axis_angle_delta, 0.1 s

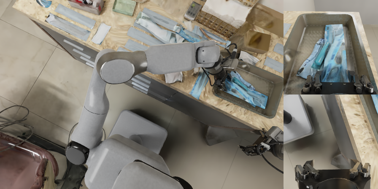R 331 -409 912, 3 5 -100, 95 -31 1, 85. L 540 -263 866, 4 -70 -71, -100 -6 0, 56. Camera 202 57 1676, 13 5 -99, 45 -89 1

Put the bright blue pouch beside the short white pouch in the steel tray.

right position: 0.0 0.0 0.0; rotation: -0.71 -0.65 0.27 0.1; gripper: 8.4
left position: 0.0 0.1 -0.2; rotation: -0.26 0.69 0.67 0.3; gripper: 4.9
